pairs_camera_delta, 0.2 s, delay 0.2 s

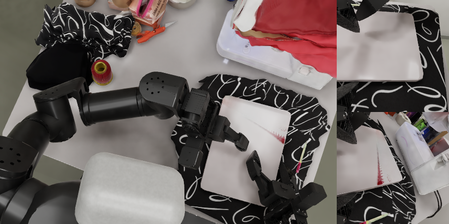R 275 118 1252, -4 -71 70, 84 35 41, 92. L 165 100 1262, 39 44 81, -85 -17 50, 92. Camera 1303, 0 -18 -98

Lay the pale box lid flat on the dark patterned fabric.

R: position x=+2 y=+16 z=+13 rotation rx=+0.2 ry=-0.2 rz=+4.9 grip=-1 | L: position x=+22 y=+6 z=+10 rotation rx=+1.7 ry=+2.4 rz=+4.5
